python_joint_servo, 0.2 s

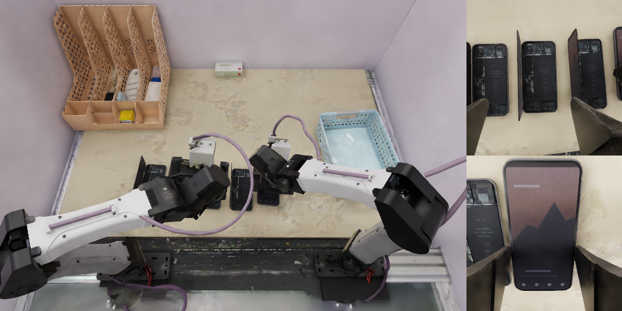R joints 49 91 51 -29 21 51, 231 -91 38, 48 1 -88, -8 -99 -6, 70. L joints -63 66 48 -37 -41 -43, 206 107 150, 78 -9 -62, -12 -99 -1, 88. Camera -111 33 859, 48 -1 -88, -2 -100 1
right.servo_j([0.852, 1.588, 0.882, -0.511, 0.365, 0.885])
right.gripper.move(0.070)
left.servo_j([-1.101, 1.160, 0.838, -0.637, -0.720, -0.743])
left.gripper.move(0.088)

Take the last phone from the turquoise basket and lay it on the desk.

right.servo_j([0.858, 1.637, 0.829, -0.468, 0.411, 0.875])
right.gripper.move(0.029)
